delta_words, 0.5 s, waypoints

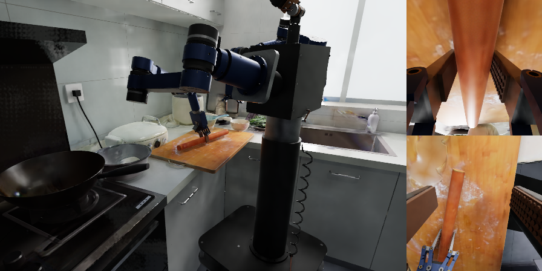R 174 302 1350, 0 100 1, 86 0 -51, 71. L 8 442 1237, 24 94 24, -70 -1 71, 34. Camera 490, 0 32 95, 100 0 0

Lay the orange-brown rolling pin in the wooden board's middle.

R open 1 L left 1 down 6 near 1 tipaway 0 open 31
